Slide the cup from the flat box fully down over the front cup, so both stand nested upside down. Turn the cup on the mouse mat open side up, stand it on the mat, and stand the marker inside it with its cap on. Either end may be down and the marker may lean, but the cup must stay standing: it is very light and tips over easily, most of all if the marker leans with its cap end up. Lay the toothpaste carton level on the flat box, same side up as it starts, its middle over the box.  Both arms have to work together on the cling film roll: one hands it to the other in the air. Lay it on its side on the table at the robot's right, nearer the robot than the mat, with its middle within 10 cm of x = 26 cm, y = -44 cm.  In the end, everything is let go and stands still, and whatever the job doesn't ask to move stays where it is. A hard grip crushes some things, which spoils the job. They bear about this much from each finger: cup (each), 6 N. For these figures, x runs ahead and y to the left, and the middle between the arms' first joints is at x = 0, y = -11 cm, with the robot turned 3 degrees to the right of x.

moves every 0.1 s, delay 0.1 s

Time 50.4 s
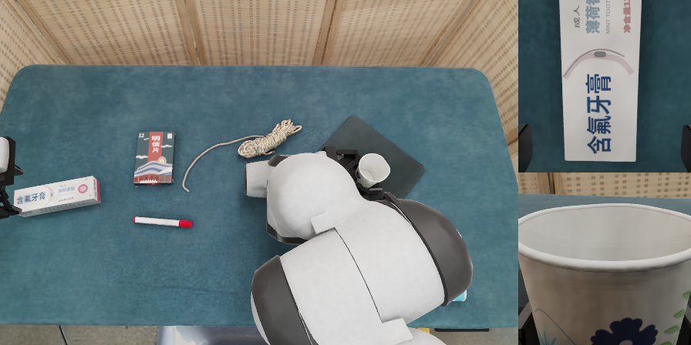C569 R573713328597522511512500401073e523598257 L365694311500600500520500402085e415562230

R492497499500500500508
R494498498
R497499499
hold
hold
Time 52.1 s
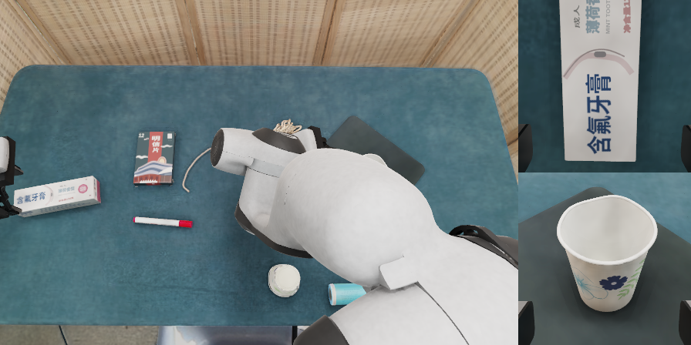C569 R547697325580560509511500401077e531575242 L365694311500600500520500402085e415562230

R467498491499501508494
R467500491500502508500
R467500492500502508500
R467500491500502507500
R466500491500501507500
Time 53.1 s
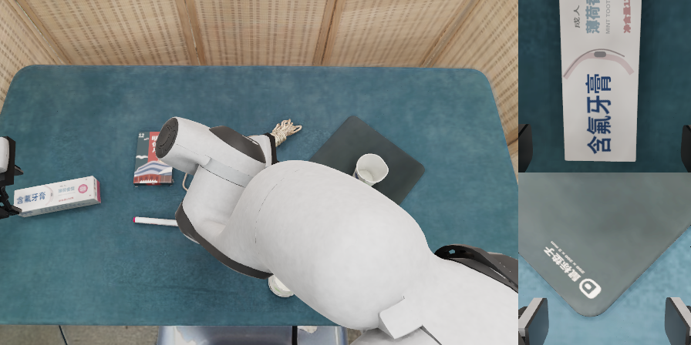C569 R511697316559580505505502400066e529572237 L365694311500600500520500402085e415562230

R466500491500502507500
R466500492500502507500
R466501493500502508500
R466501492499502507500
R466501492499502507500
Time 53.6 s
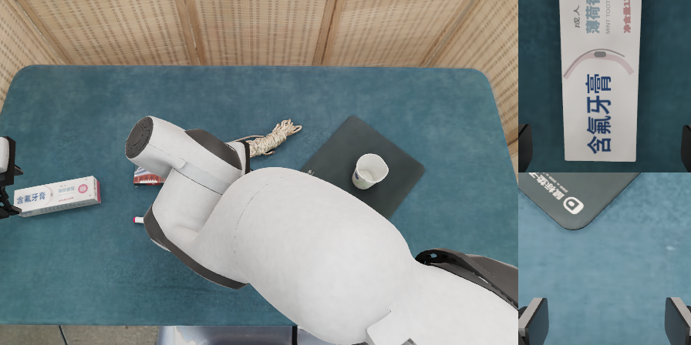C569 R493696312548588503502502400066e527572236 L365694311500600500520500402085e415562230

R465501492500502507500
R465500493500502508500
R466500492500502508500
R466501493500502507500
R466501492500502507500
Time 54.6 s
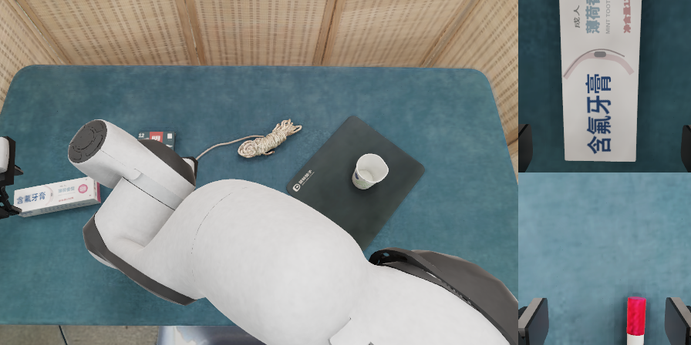C569 R457696303523597500495501400066e522574236 L365694311500600500520500402085e415562230

R479500496500501504500
R483500497500501504500
R482501497500501504500
R477501495500501505500
R487501497
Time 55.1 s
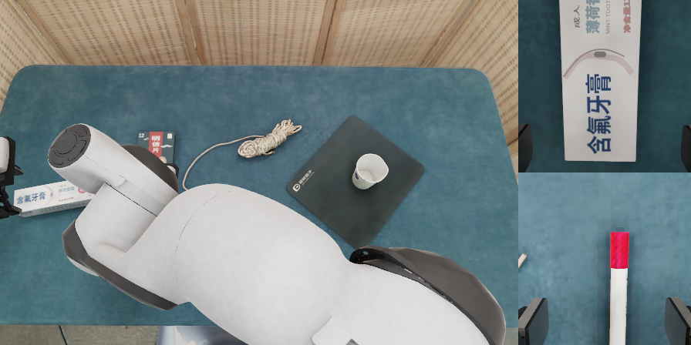C569 R445696301514599499493500400066e519576237 L365694311500600500520500402085e415562230

R491500499500501502500
R490500499500501503500
R488501497500501503500
R491501498
R492501499500500502500
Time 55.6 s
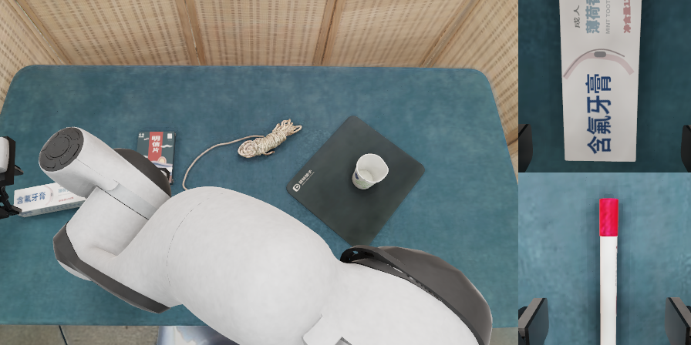C569 R440696299510599499492500400066e518577237 L365694311500600500520500402085e415562230

R491500499
R492501498500501502500
R492501498
R495500500
R498500500
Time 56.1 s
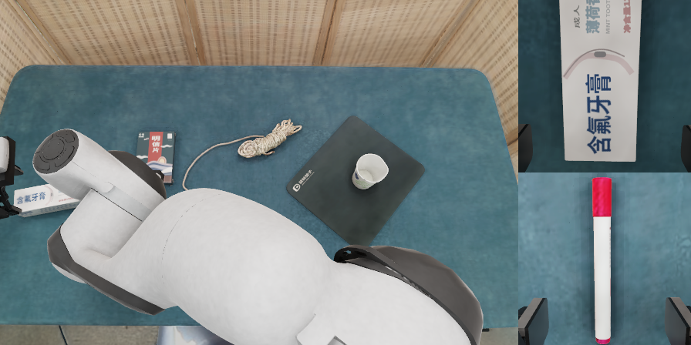C569 R436696298507600499491500400066e517578237 L365694311500600500520500402085e415562230

hold
hold
R498505501500500500472
R496509501500500500472
R492518502500500501476
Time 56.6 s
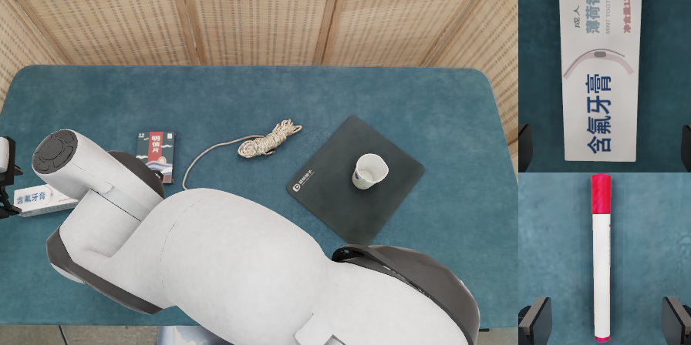C569 R436697298507600499491499400058e517579238 L365694311500600500520500402085e415562230

R489524503501500500484
R489526503501500500493
R489521503
R492515503
R497507503
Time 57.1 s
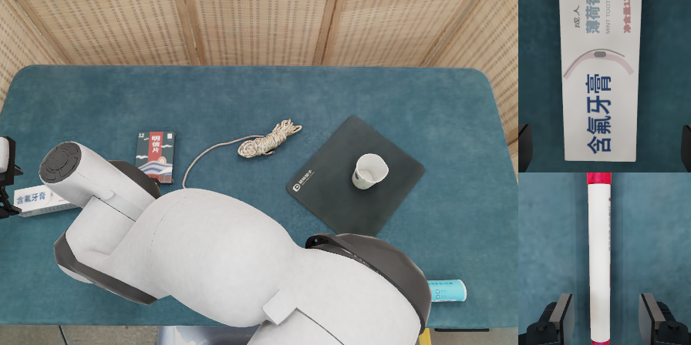C569 R431708299507600498491499400038e512586241 L365694311500600500520500402085e415562230

R496507502
R496508502
R495510502
R496509502
R497506502
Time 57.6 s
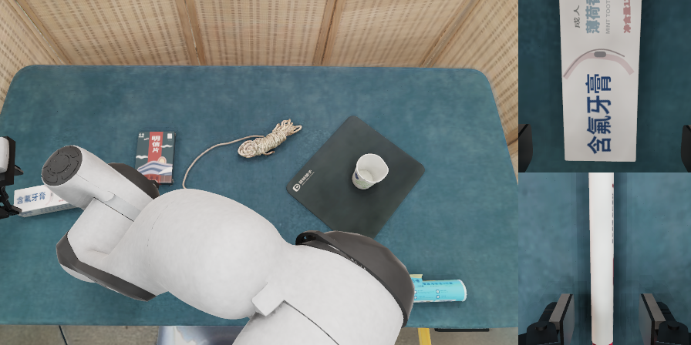C569 R429712299507600498491499400038e510589243 L365694311500600500520500402085e415562230

R497506502
R496508501
R497505501501500500462
R499502502501500500462
R500499502501500500466
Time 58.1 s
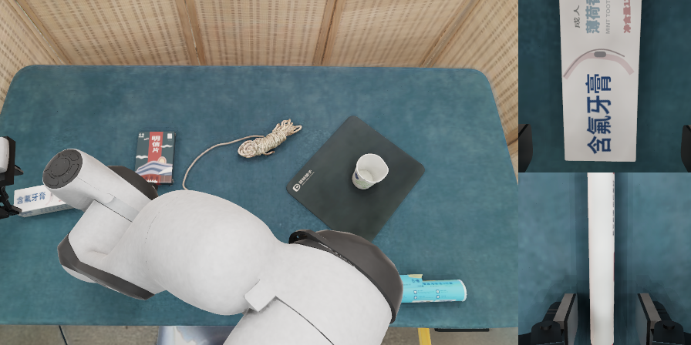C569 R428715299507600499491499400030e509591243 L365694311500600500520500402085e415562230

R500500501500500500475
R500500500500499500484
R500501500500499500487
R500501500500500500487
R500500500500500500487
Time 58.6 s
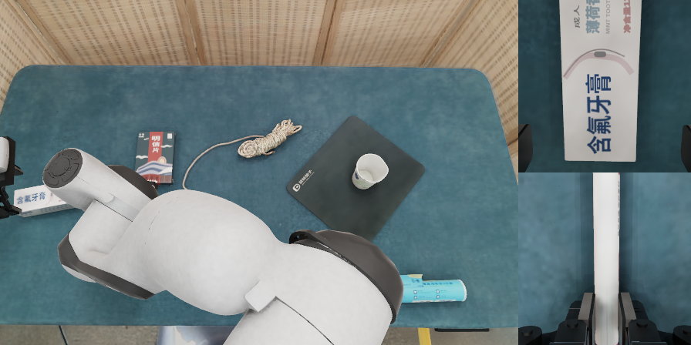C569 R428715300507600499491500400013e509591243 L365694311500600500520500402085e415562230

R501494500
R502487500
R506475501
R510468500
R518471502500501503490
R524478504501501506490
R530485506501501508490
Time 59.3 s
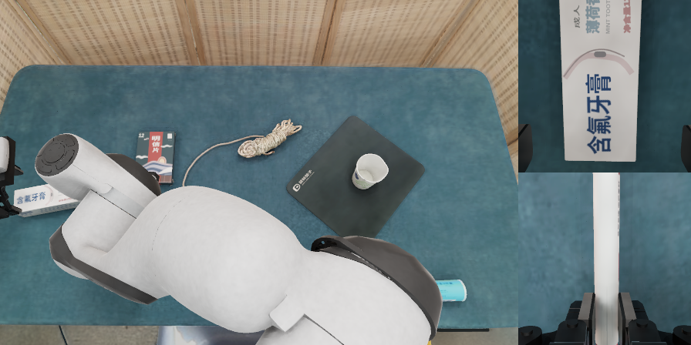C569 R433702301505600500490501400013e515583240 L365694311500600500520500402085e415562230

R532485506501501508490
R531484506501501508490
R530484506501501508490
R530485506501501508490
R530485506501502508490
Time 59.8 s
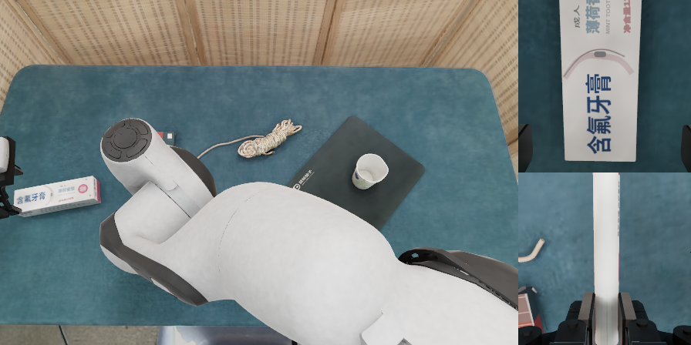C569 R449695306491600503488502401013e528571235 L365694311500600500520500402085e415562230

R530485506501502508490
R530485506501501508490
R530485507501501508490
R530484506501501508490
R530484506502501508490
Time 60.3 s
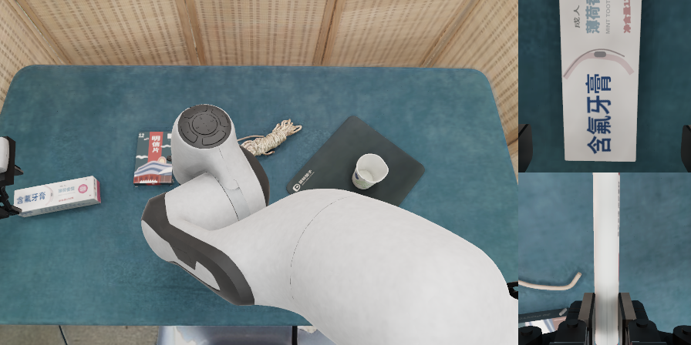C569 R465687310478597506484502401013e539564229 L365694311500600500520500402085e415562230

R530484506502501508490
R530485506502501508490
R530485507501501509490
R530484507501502509490
R530485507501501508490
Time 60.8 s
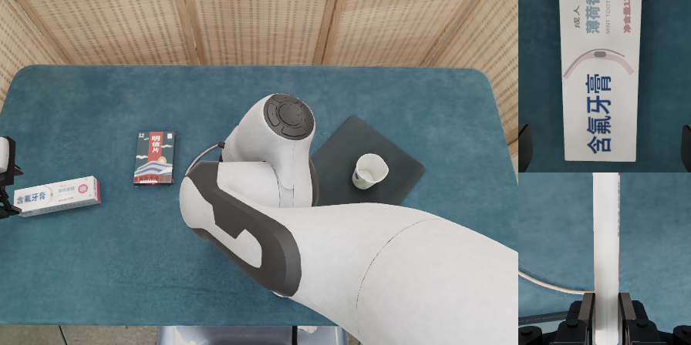C569 R481679314465593510481503402013e545558221 L365694311500600500520500402085e415562230

R529485506502501508490
R529486507502501508490
R531488507501501508490
R531489507501501508490
R531490508502501508490
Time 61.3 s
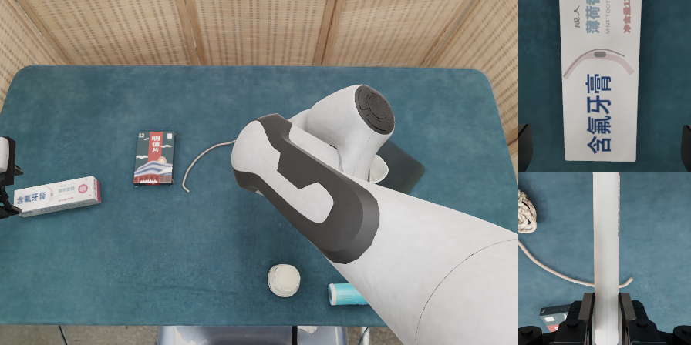C569 R497672319453587513478503403013e549556215 L365694311500600500520500402085e415562230

R531490508502501508490
R531491507501501508490
R532492508502501508490
R532493509502501508490
R531494509502502508490
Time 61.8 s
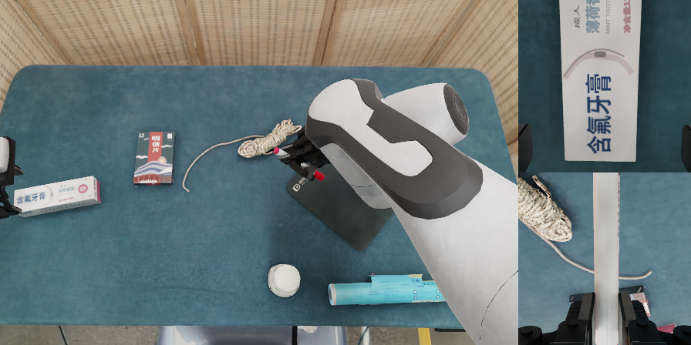C569 R514668323442579517475502403013e553555214 L365694311500600500520500402085e415562230

R531495510502501509490
R532497510502501509490
R533498510501501508490
R533497510502502508490
R517497506501501505490
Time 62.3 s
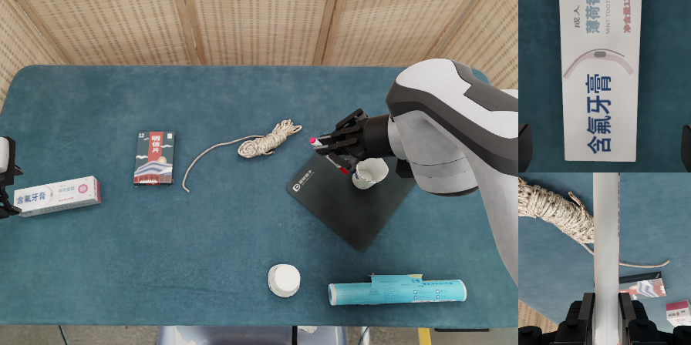C569 R532667328432570521471501404013e559556217 L365694311500600500520500402085e415562230

R515498505501500504490
R515498506501500504490
R522498507502501505490
R515500504501500504490
R507499503501500503490
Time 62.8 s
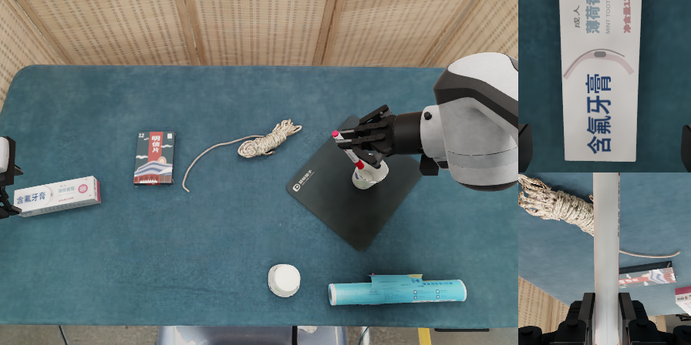C569 R542666330427564523469500405013e563558220 L365694311500600500520500402085e415562230

R506497504
R511498504501501502490
R510499503501500503490
R507499502
R506498503501500502490
